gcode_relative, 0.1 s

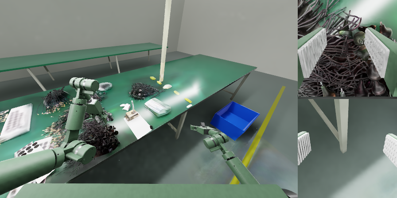R 663 -428 -106, 73 -2 -68, -3 -100 -1, 85. L 568 351 81, 12 -2 -99, -11 -99 0, 50. Base. Camera 110 1 648, 79 1 -62, 0 -100 0

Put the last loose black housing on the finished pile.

T2 G91 G1 X0.9 Y0.0 Z-0.5 A0.0 B0.0 C-0.1 S52.4
